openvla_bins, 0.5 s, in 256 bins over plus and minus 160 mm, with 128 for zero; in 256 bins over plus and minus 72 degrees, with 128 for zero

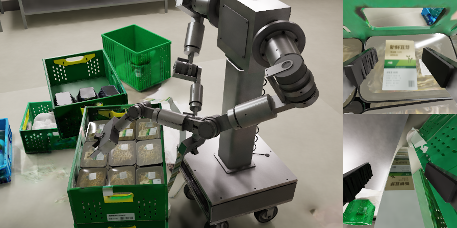R 89 235 2200, -24 63 74, -74 37 -56, 76. L -355 168 1772, -67 59 45, 1 -60 80, 63. Camera 1905, 0 -83 -56

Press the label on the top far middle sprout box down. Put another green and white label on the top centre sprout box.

105 123 153 135 124 133 162 127 137 134 128 128 128 98
